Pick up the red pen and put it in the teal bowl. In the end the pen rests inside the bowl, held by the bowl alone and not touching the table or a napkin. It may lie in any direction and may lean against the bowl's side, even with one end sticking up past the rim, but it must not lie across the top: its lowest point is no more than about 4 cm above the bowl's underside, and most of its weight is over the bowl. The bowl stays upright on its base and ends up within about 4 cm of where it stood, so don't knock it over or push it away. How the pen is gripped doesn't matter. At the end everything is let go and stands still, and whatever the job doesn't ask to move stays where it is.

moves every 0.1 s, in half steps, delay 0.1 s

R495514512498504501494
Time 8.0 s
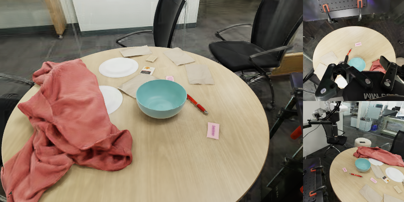C541 R566519335497600501447499415088e682429301

R488526524499508502494
R481548543497512503490
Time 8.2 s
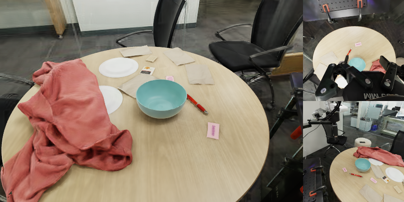C541 R566520336497600501447499415084e681429301

R476564559495516504495
R479560556495516504500
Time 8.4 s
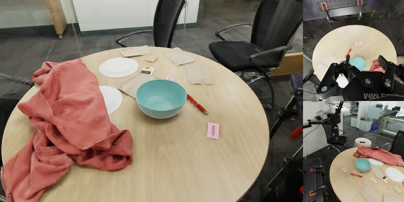C541 R565523338496600500445498416079e679428302

R477564557494516502494
R473566558495514504494
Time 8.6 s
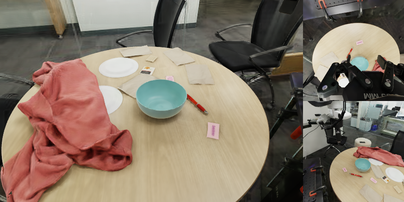C541 R563528342495600499442496419076e675426303

R472572560495514504500
R477558549495512504500
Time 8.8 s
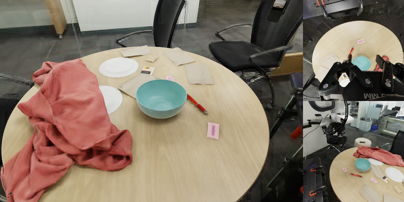C541 R561532346494600498439495421071e670424305

R477562549494510502495
R475564549495510504495
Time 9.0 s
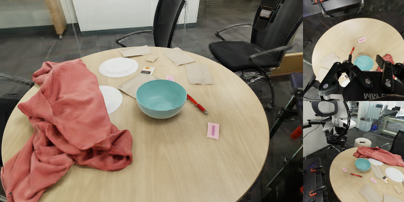C541 R560537349494600498437494423071e665423308

R472572554495512504500
R476558545495510504500
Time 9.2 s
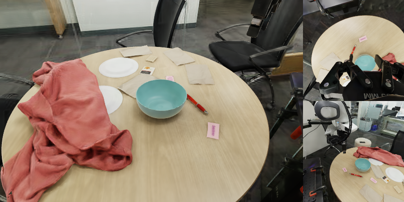C541 R559542352493600497435493425066e660422310

R476564545495510504494
R470566546495510504494
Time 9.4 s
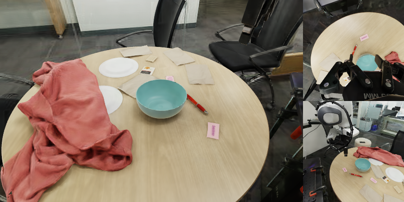C541 R557547355492600497432492427065e655421313

R467574551493510504500
R471560544495508504500
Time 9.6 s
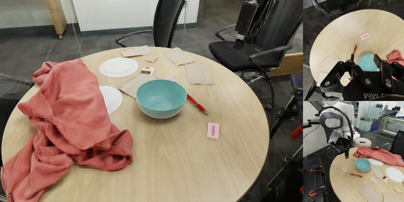C541 R556552357491600496431491429060e650421315

R470566546495508504495
R467572545495510504495
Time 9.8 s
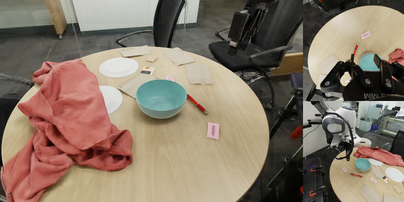C541 R555557360491599495429490431059e645422319

R466580548495510504500
R470566540497508503500
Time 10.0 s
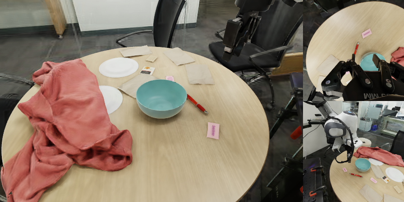C541 R553562362489599494427488433055e639422322

R470572540497508503495
R468576539497510503495
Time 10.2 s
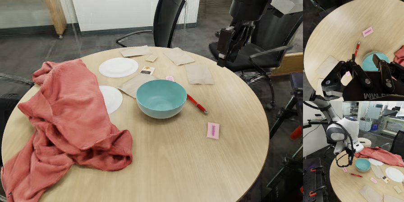C541 R552567364489599493425487435054e633424325

R468586539495512504500
R472570533497508503500
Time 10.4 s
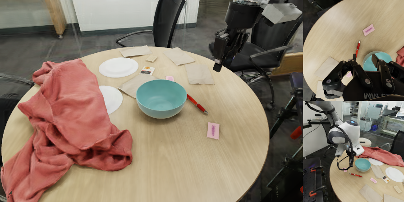C541 R551573366488599493424486437050e628426327

R470576532497510503494
R467580529495510506494
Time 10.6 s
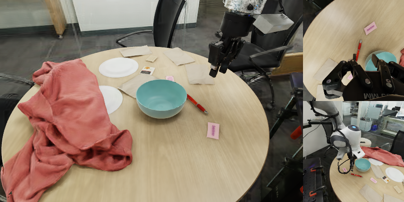C541 R550578367488599492422485439049e622428330

R468576526495510506495
R471574523495512506500
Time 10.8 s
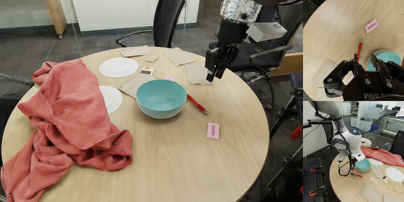C541 R548584368487599492420484442043e617431333

R473568521495512506500
R474558518495512506500
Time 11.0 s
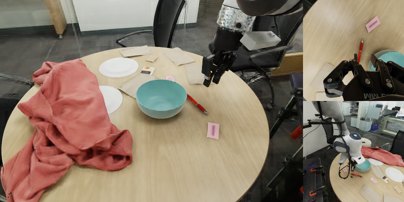C541 R547589369486599491419483444043e612434336

R475542516495508506500
R477532515497508505500
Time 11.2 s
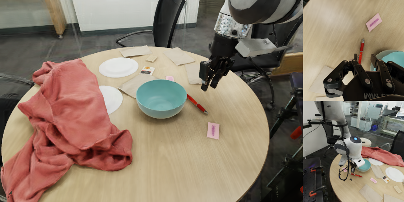C541 R547593370485598490417482447043e609437339

R479526514497508505500
R481522512498508507500
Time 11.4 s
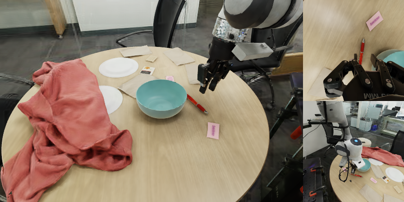C541 R546596370485598490416481449043e607439341

R483520511498506507500
R486518510497506505500
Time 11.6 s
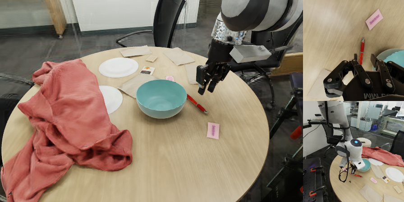C541 R545597370484598490415481451043e607440342

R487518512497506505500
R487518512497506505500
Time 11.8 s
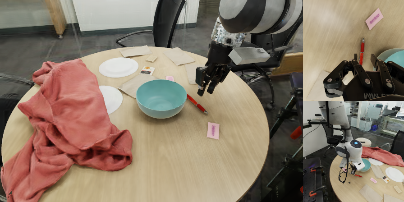C541 R545599370483598489415480452043e606441344

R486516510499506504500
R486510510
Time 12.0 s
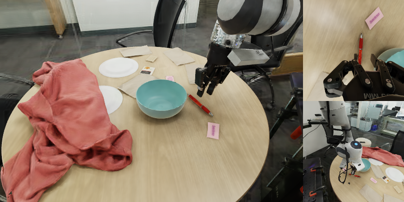C541 R545600370482598489414479453043e605442345

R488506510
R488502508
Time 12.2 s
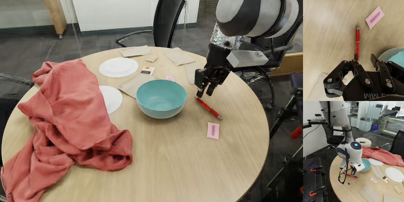C541 R545601371482598489414479454043e605443346

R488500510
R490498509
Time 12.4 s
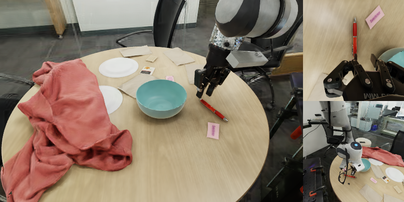C541 R544601371482598489414479454043e605443346

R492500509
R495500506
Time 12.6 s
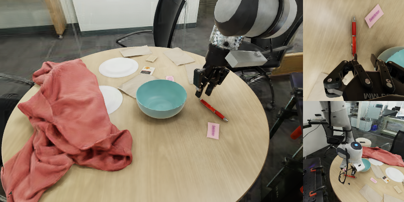C541 R544601371481598489413478455043e605443346

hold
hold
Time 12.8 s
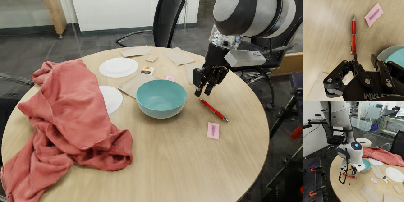C541 R543601372481598489414478455043e605443346

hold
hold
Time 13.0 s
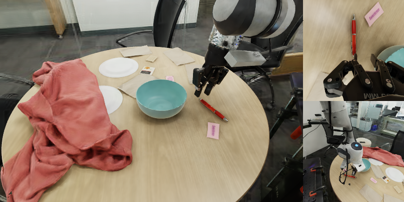C541 R543601372481598489414478455044e605443347

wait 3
R515500487503498495500
R529500477505498490500
R549504461509496483500
R561506453512496478500
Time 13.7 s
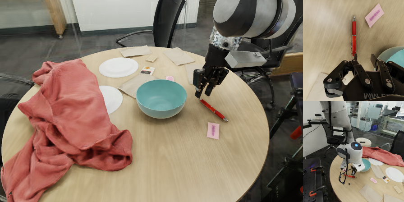C541 R544602371482598489414479454044e604443345

R554498457513498480500
R542504467511500482500
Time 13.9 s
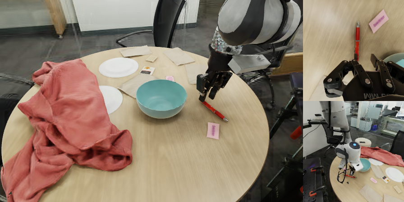C541 R548604368488599491414485452044e602443342

R533508478512502484500
R530512487510502485500
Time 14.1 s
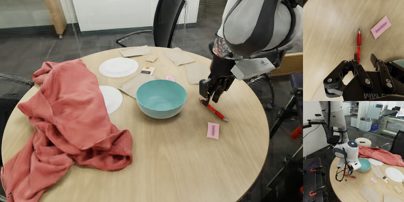C541 R550605365492599494414490451044e599443338

R526518495509502487500
R520520498507502488500
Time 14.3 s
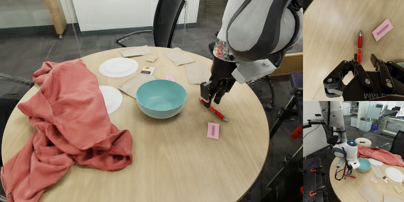C541 R551606364495600496414493450044e598444335

R517522501507502490500
R511518503505502490500
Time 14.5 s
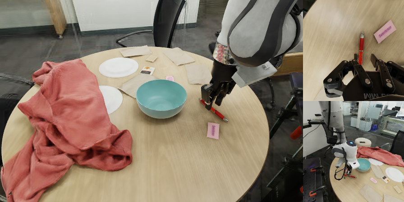C541 R552608363497600497414496450044e596445333

R505516503504502493500
R501516504503502495500
